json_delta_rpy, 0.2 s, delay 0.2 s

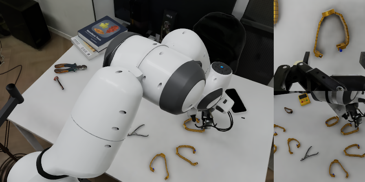R 606 -157 52, 1 -1 -100, 83 55 1, 89. Camera -11 -190 962, 53 32 -79, 52 -85 0

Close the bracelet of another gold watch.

{"arm": {"position": {"x": -0.4, "y": -0.4, "z": -2.2}, "rotation": {"roll": 0.0, "pitch": 0.2, "yaw": -0.2}}}
